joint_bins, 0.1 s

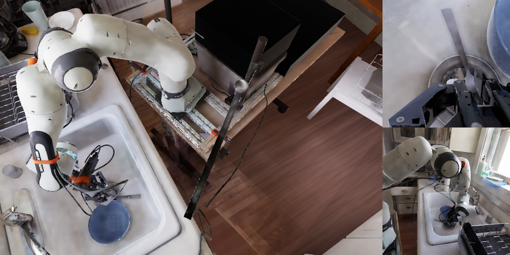R joints -17 53 13 -108 33 132 20, 497 81 -150, -28 61 -75, 83 54 13, 20. Camera 358 475 918, -30 -31 -90, -72 70 0

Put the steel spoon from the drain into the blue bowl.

128 130 129 128 128 129 128 60
